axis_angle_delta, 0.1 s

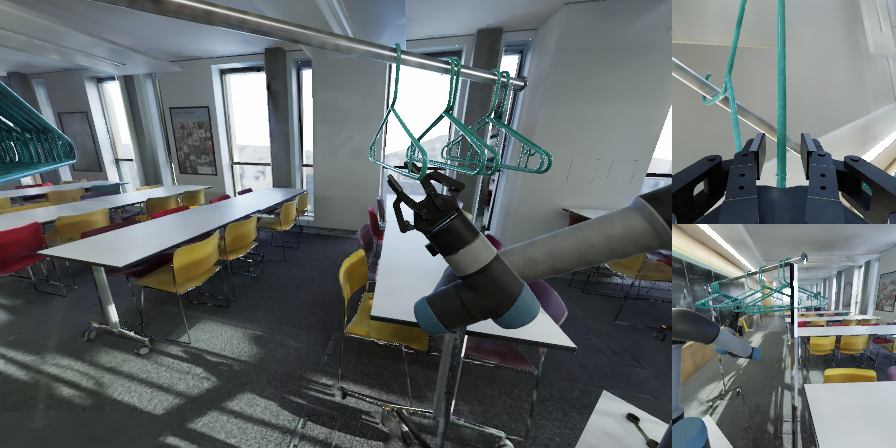R 388 384 633, 59 39 70, 31 70 -64, 30. Camera 25 695 681, 86 -42 -29, -43 -90 1

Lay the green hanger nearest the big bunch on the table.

position: 0.1 0.1 0.2; rotation: 0.90 -0.43 0.00 0.5; gripper: 0.0
